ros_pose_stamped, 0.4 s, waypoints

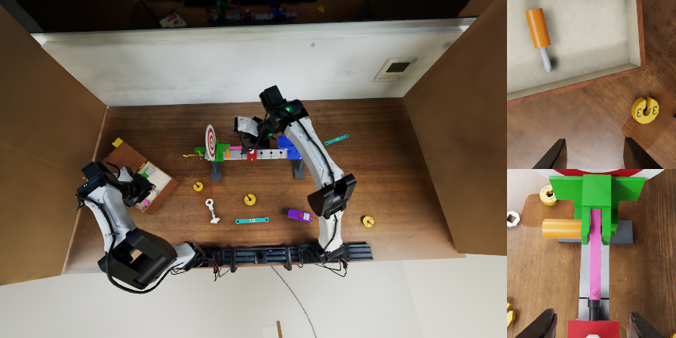R 389 42 250, 0 65 -76, 100 0 0, 38. L 250 413 164, 29 -13 -95, 68 -67 30, 31. Camera 40 22 909, 35 0 -94, -3 -100 -1
right_pose: {position: {x: 0.3890, y: 0.0423, z: 0.2497}, orientation: {x: -0.663, y: -0.662, z: -0.248, w: 0.245}}
right_gripper: {position: 0.0380}
left_pose: {position: {x: 0.2501, y: 0.4127, z: 0.1638}, orientation: {x: 0.908, y: 0.388, z: 0.109, w: 0.118}}
left_gripper: {position: 0.0308}

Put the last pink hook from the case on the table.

right_pose: {position: {x: 0.3891, y: 0.0424, z: 0.2466}, orientation: {x: -0.665, y: -0.661, z: -0.245, w: 0.245}}
right_gripper: {position: 0.0389}
left_pose: {position: {x: 0.2294, y: 0.4847, z: 0.1189}, orientation: {x: 0.923, y: 0.384, z: 0.002, w: -0.007}}
left_gripper: {position: 0.0301}
